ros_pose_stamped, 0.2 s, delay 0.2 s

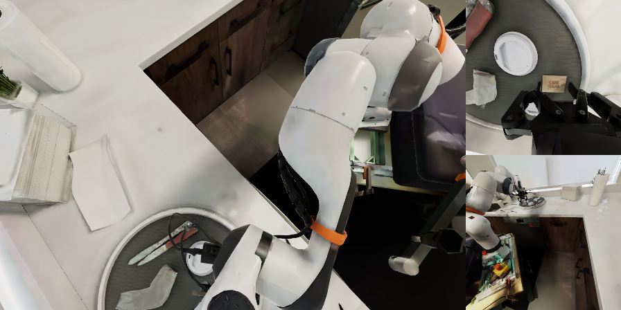R 388 690 48, 0 14 -99, -100 -2 0, 70. Camera 405 522 737, 4 -29 -96, -99 -15 0
pose: {position: {x: 0.3882, y: 0.6897, z: 0.0483}, orientation: {x: -0.713, y: 0.698, z: 0.049, w: 0.047}}
gripper: {position: 0.0703}

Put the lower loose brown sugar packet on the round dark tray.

pose: {position: {x: 0.3873, y: 0.6713, z: 0.1337}, orientation: {x: -0.684, y: 0.723, z: 0.067, w: 0.075}}
gripper: {position: 0.0797}
